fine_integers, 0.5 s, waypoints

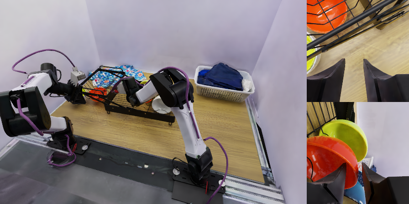R 407 51 106, 93 17 -31, 32 -1 95, 29. L 203 330 115, 67 -37 -64, -48 -88 0, 34. Camera -330 -207 652, 74 20 -65, 27 -96 0
40701,5120,10643,13934,15556,11935,2862,20343,32988,11464,25815,-6570,12129,3378

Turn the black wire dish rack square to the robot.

38343,4635,11826,13928,15247,11757,2970,20363,32990,11467,25809,-6574,12132,3382
